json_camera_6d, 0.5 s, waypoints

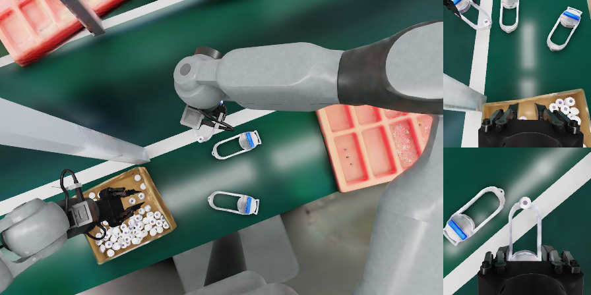R -35 -94 823, 2 9 100, -95 -32 5, 55. L -219 135 760, 39 -5 92, 36 93 -10, 29. Camera 871, -2 -10 -99
{"right": {"position": [-0.035, -0.094, 0.823], "rotation": [-0.321, 0.944, -0.080, -0.947, -0.317, 0.051], "gripper": 0.055}, "left": {"position": [-0.219, 0.135, 0.760], "rotation": [0.849, -0.368, -0.379, 0.358, 0.928, -0.100], "gripper": 0.029}}

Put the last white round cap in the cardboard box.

{"right": {"position": [0.055, -0.003, 0.811], "rotation": [-0.766, 0.642, -0.045, -0.643, -0.760, 0.093], "gripper": 0.014}, "left": {"position": [-0.097, 0.107, 0.765], "rotation": [0.794, -0.346, -0.500, 0.347, 0.933, -0.096], "gripper": 0.029}}
